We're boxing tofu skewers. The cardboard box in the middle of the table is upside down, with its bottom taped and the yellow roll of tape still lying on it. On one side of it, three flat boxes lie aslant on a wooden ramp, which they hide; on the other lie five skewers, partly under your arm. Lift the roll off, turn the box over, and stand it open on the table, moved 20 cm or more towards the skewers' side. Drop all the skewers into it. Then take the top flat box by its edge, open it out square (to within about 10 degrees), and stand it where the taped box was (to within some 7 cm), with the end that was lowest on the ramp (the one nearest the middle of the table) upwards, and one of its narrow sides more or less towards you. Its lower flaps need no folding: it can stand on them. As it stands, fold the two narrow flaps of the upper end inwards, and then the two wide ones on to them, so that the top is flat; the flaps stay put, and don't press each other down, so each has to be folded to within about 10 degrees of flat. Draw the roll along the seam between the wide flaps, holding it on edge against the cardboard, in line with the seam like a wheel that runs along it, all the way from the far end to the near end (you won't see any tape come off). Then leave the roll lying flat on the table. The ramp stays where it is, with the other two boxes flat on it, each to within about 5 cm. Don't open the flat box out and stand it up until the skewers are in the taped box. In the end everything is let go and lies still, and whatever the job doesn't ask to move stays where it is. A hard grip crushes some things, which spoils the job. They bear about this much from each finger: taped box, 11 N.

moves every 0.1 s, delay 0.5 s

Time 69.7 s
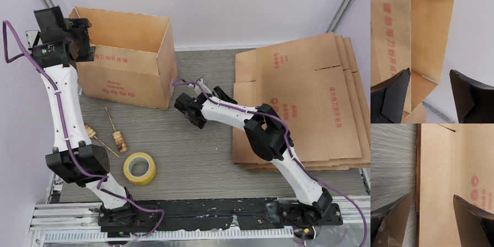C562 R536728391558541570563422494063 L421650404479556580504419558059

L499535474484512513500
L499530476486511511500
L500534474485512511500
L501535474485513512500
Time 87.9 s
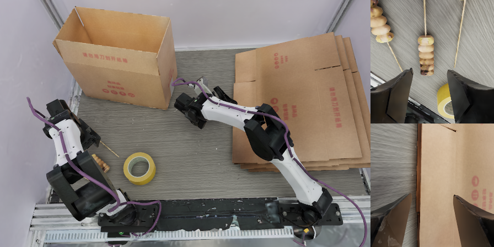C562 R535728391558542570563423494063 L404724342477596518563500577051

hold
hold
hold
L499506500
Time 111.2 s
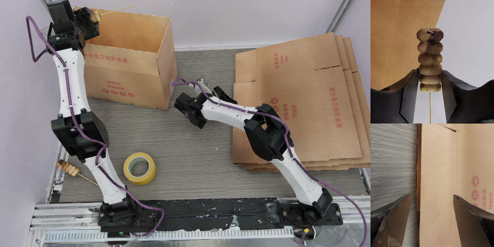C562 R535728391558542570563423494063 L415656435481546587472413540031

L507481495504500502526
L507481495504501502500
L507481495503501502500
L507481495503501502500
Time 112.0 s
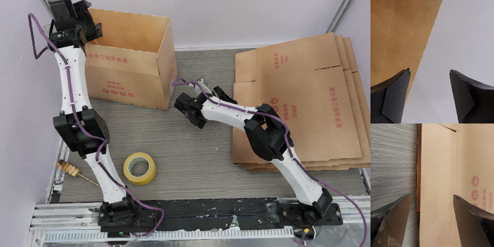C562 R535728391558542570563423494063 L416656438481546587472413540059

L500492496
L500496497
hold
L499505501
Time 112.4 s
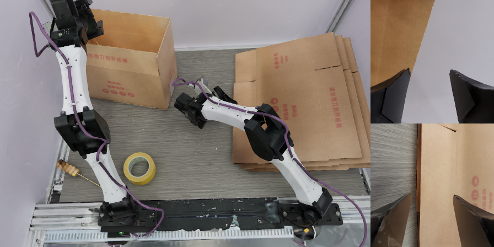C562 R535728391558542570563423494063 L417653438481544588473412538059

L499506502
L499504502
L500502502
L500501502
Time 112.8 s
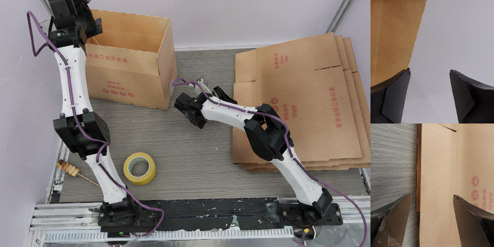C562 R535728391558542570563423494063 L418650436480542589474411536059

L500501502
L500501502
L500502502
L500502501
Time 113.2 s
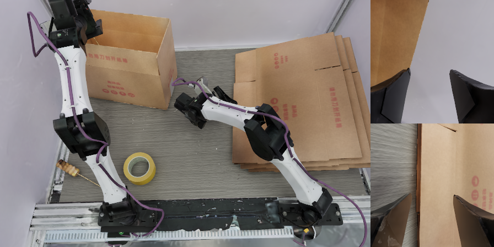C562 R535728391558542570563423494063 L418651436480543588474411537059

L500502501
L500502501
L500502501
L500502501
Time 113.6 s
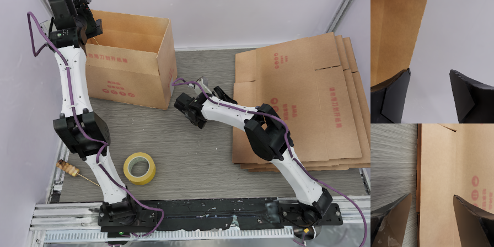C562 R535728391558542570563423494063 L418650436480542589474411537059

L500502501
L500502501
L499502501
L500501493498500502500
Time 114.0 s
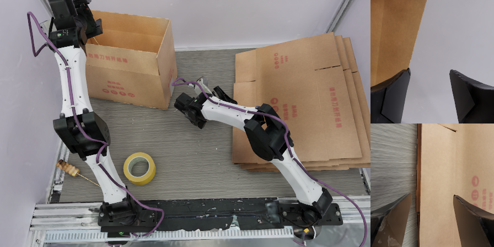C562 R535728391558542570563423494063 L418650436480542589474411537059

L500500485498499504500
L501498470496499507500
L502490456496498510500
L501475450499498512500
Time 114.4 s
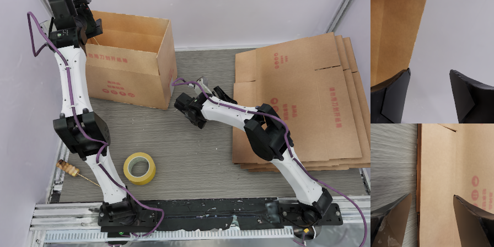C562 R535728391558542570563423494063 L418650436480542589475411537059

L502469446499498513500
L501475446497498513500
L501489446493498513500
L501501460492499510500
L499510460490499510500
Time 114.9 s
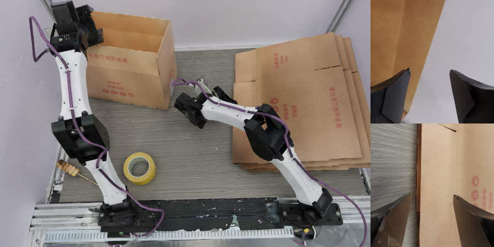C562 R535728391558542570563423494063 L418655430478547585478412543059

L497513458489499511500
L495516455488499512500
L491519454488498513500
L486522456489498515500
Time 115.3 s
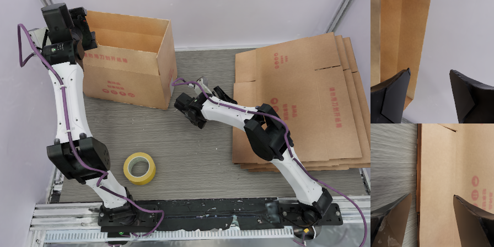C562 R535728391558542570563423494063 L418645415471543586489410541059

L482531458488498515500
L477535462488498515500
L475532467489498515500
L475529469490498515500
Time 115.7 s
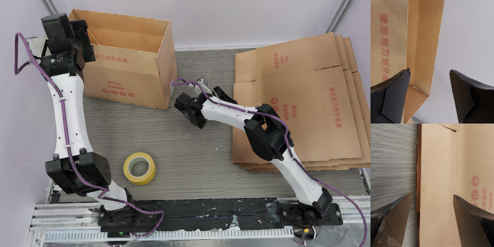C562 R535728391558542570563423494063 L418648406468546582496412548059

L481518478494499512500
L481518477494499512500
L480519476493499512500
L477526471491499513500
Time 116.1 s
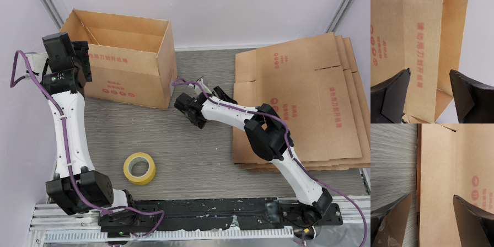C562 R535728391558542570563423494063 L415658392461552576508419559059

L481519476492499510500
L481520476492499510500
L481521476492499511500
L479529471489499512500
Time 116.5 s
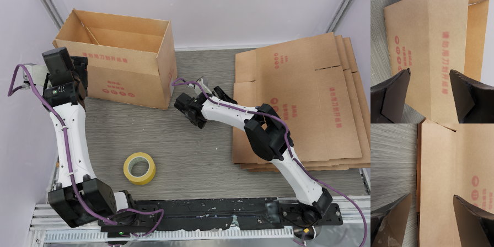C562 R535728391558542570563423494063 L410667385455553572516426565059

L482522476491499510500
L481520477491500510500
L480522476491500510500
L478529470489500510500
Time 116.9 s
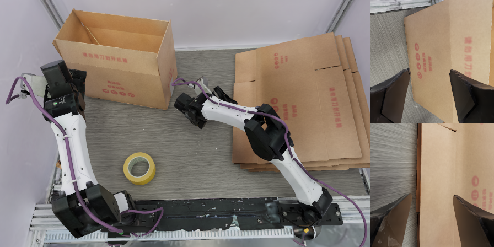C562 R535728391558542570563423494063 L405674378450555567523434571059

L483522476491500508500
L483521477491500508495
L483522477491501509495
L480529471488500509500
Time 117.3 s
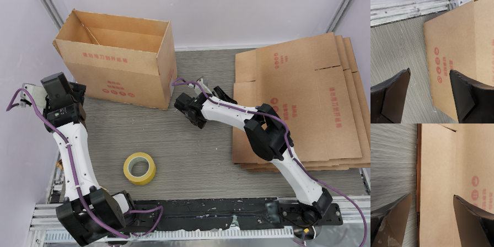C562 R535728391558542570563423494063 L401683371446557562528443577059

L484523476490500507500
L483521478490501507500
L482522477490501508500
L480530471488501508500
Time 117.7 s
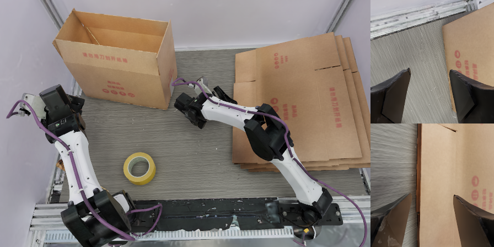C562 R535728391558542570563423494063 L396691363442559556532453582056

L485523477490501506500
L485522478490502506500
L483521478491503507500
L481529472489502507500
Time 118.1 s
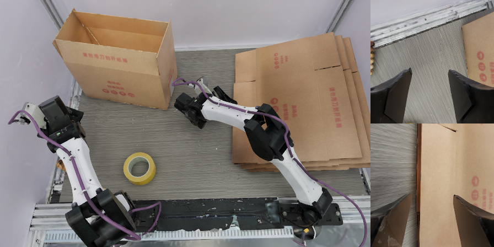C562 R535728391558542570563423494063 L391699356439561550535464586054

L486524478491502505500
L487519483491503505500
L487515487493504505500
L487518484492503504500
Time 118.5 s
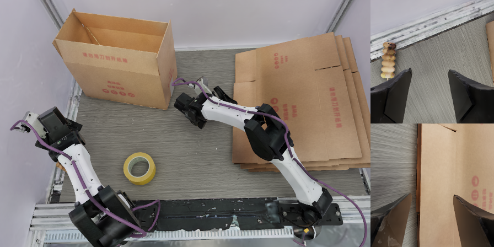C562 R535728391558542570563423494063 L387708348436563544538476589054

L490521484492502502500
L492519488493502501500
L494514491495502501500
L494512492496502500500
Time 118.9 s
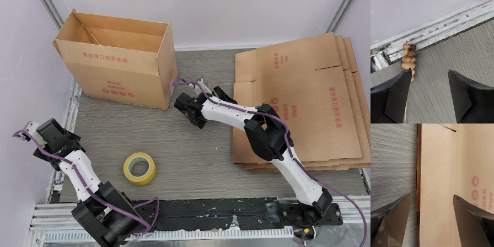C562 R535728391558542570563423494063 L382715341433563538539487591054

L495511493497501500500
L496512493497501499500
L497513493497501499500
L498513492496501499500
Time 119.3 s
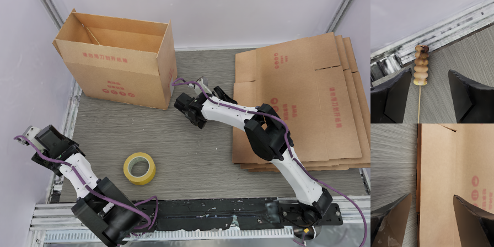C562 R535728391558542570563423494063 L379720337431564534541495591054

L498512493497501499500
L499510496
L500508497
L500507498
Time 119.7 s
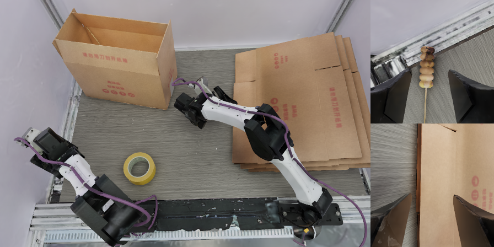C562 R535728391558542570563423494063 L378721335430564533542498591054

L501506498
L501507497
L502506497
L502505498
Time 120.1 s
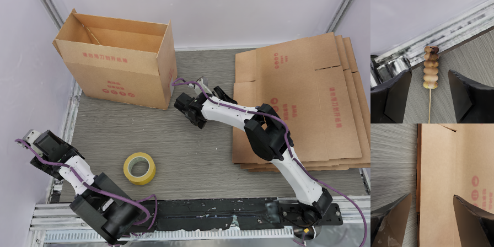C562 R535728391558542570563423494063 L377723333430564532543501590054

L501502500
hold
hold
hold
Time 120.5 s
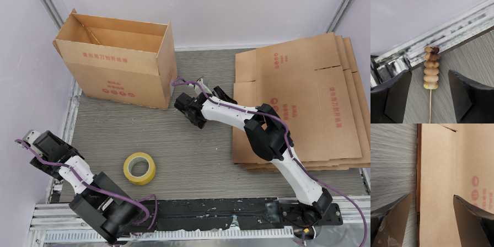C562 R535728391558542570563423494063 L377724333431564532543501590054

hold
L501505499
L502510499
L504521498500501500500
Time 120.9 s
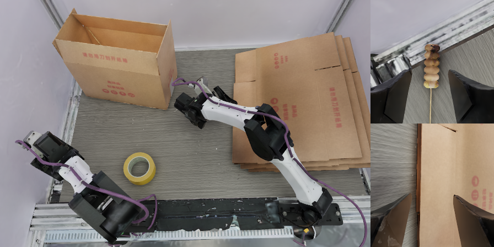C562 R535728391558542570563423494063 L377725333431565532543501590054

L505528499
L503520501
L499516503502502502500
L495510506503502504500
L495510506503502504500
L497512504502501503500
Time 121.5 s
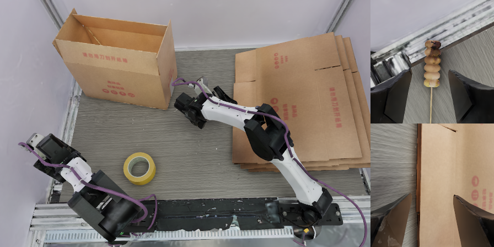C562 R535728391558542570563423494063 L379729332432567532543501590054

L496508504502501503500
L495505505502500503500
L495504504502500503500
L496502504502500503500
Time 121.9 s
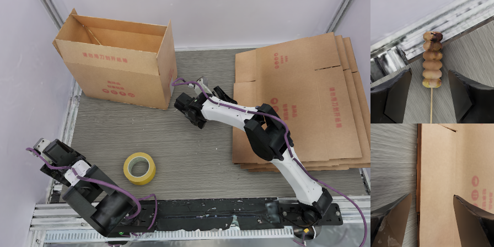C562 R535728391558542570563423494063 L380737331433567532544501590054

L497503503
L497503503
L497502503
L498502502
